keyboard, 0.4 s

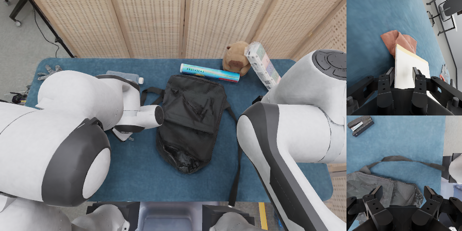R 248 561 170, 2 100 -1, -5 -1 -100, 81. L -314 820 276, -81 58 10, -47 -74 47, 37. Camera 853, 0 93 36, 100 0 0

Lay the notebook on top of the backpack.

R> d40 f23 w34 e10 x9 L> r5 s1 x37
